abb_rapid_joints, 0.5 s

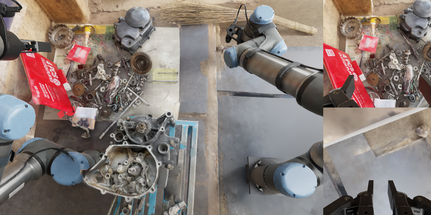R joints -66 -117 -106 -47 90 -45, 583 -286 22, 0 0 -100, 93 -36 0, 22. L joints 73 -127 112 -102 -80 -16, 367 469 427, 48 2 -88, 1 -100 -1, 87. Camera 44 44 989, 25 4 -97, 5 -100 -3
T_ROB_R: MoveAbsJ [-65.9,-116.8,-106.0,-47.2,90.2,-45.5], vmax, fine, tool0;
T_ROB_R: g_MoveTo 22.0;
T_ROB_L: MoveAbsJ [72.5,-127.0,112.0,-102.2,-80.5,-16.3], vmax, fine, tool0;
T_ROB_L: g_MoveTo 87.3;

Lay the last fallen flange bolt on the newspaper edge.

T_ROB_R: MoveAbsJ [-87.2,-133.2,-98.6,-38.3,90.2,-51.6], vmax, fine, tool0;
